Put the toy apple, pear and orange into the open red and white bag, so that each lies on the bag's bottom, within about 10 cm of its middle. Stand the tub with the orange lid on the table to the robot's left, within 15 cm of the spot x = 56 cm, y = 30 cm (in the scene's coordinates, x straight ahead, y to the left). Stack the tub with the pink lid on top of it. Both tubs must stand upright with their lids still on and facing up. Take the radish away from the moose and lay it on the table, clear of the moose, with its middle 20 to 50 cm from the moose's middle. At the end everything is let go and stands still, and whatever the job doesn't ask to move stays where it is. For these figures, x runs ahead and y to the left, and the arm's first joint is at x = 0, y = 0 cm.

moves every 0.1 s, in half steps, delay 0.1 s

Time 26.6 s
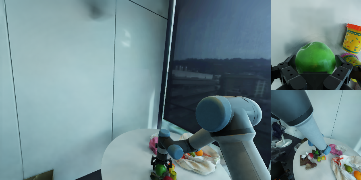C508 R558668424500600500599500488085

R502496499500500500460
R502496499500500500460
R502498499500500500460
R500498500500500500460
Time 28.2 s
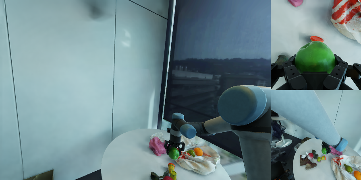C508 R584638433500600500600500496072

R649488556501488502490
R649490556500488500490
R648490554500488500490
R638492552500490500490
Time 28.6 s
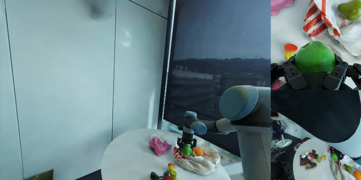C508 R614636444500600500600500504072

R628492546500492500490
R594494535500494500490
R568496524
R532498512
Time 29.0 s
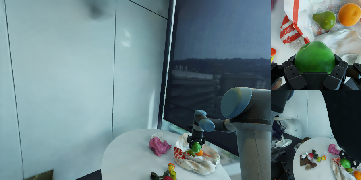C508 R631635450500600500600500509072

R515498508
R502498504
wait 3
R519506510500496500490
R538514520
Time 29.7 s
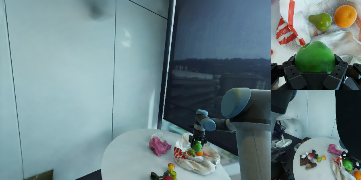C508 R635635451500600500600500509072

R573530538500494500490
R595542549500494500490
R584572541500492500490
R558596527
